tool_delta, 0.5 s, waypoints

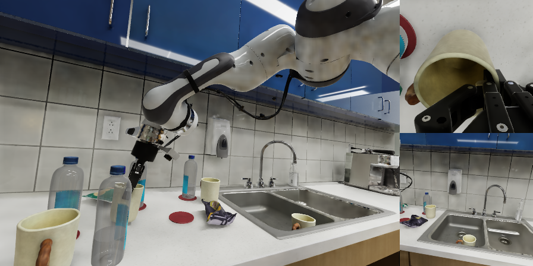R -208 173 501, -25 96 -12, 32 -4 -95, 8. Camera 271, -1 -6 100, 100 -8 0

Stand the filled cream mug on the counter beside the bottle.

R504495505504502499492
